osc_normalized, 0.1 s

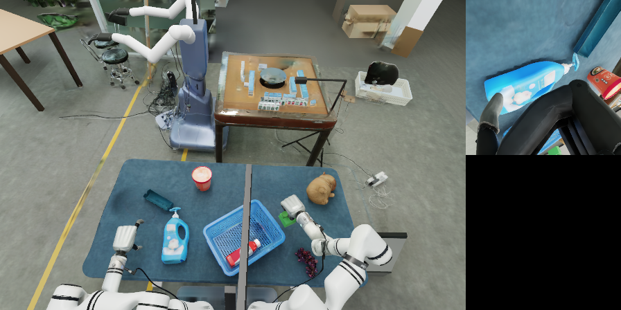R 443 -275 168, 7 3 -100, 90 42 7, 11, tips 4 97 116, -12 108 151, -15 76 85, -31 80 76, -49 80 72. L 322 414 172, 42 -37 -82, 89 1 45, 96, tips 7 64 141, 20 153 141, 24 82 98, 35 81 74, 51 81 66. Camera -63 19 1266, 62 -1 -79, 1 -100 3

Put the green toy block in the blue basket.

[-0.013, 0.093, 0.028, 0.013, -0.023, 0.012, 1.00, 0.000, 0.000, 0.000, 0.000, 0.000, 0.000, 0.000, 0.000, 0.000, 0.000, 0.000, 0.000, 0.000, 0.000, 0.000, 0.000, 0.000, 0.000, 0.000, 0.000, 0.000, -1.00, 0.000, 0.000, 0.000, 0.000, 0.000, 0.000, 0.000, 0.000, 0.000, 0.000, 0.000, 0.000, 0.000, 0.000, 0.000]
